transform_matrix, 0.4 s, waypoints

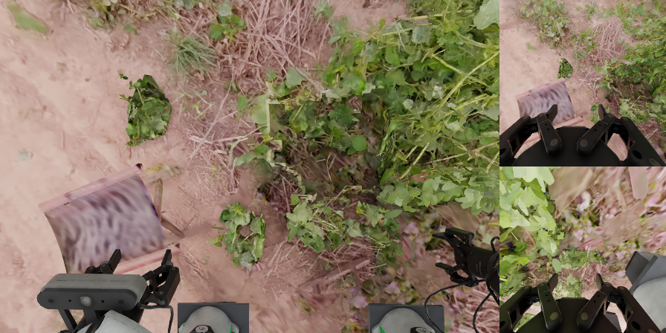R 263 -377 201, 2 33 -94, -99 -11 -6, 84. L 344 353 532, 47 1 -88, -1 -100 -1, 89. Camera 487 145 1055, 3 3 -100, -1 -100 -3
right matrix: 0.124 -0.992 0.020 0.263 -0.938 -0.110 0.330 -0.377 -0.325 -0.060 -0.944 0.201; gripper: 0.084
left matrix: 0.884 -0.013 0.467 0.344 -0.018 -1.000 0.006 0.353 0.467 -0.013 -0.884 0.532; gripper: 0.089

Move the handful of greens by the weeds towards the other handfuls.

right matrix: 0.038 -0.999 0.007 0.266 -0.941 -0.034 0.336 -0.380 -0.336 -0.020 -0.942 0.176
